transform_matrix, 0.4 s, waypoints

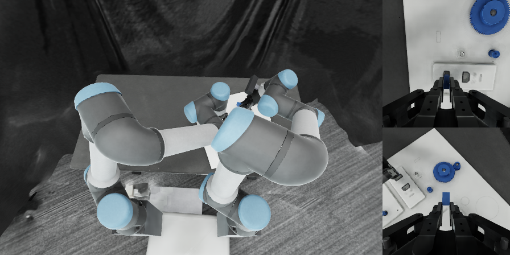R 511 -277 121, 18 41 -90, 91 -41 0, 11. L 428 -136 58, 0 1 -100, 29 -96 -1, 9. Camera -92 -42 1046, 46 2 -89, 1 -100 -2
right matrix: 0.364 0.913 0.182 0.511 0.818 -0.408 0.406 -0.277 0.445 0.001 -0.896 0.121; gripper: 0.011
left matrix: 0.956 0.292 0.000 0.428 0.292 -0.956 0.006 -0.136 0.002 -0.006 -1.000 0.058; gripper: 0.009

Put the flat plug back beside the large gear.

right matrix: 0.364 0.913 0.183 0.511 0.818 -0.407 0.406 -0.277 0.445 0.003 -0.895 0.121; gripper: 0.000
left matrix: 0.956 0.293 0.004 0.445 0.293 -0.956 0.001 -0.129 0.004 0.000 -1.000 0.058; gripper: 0.000
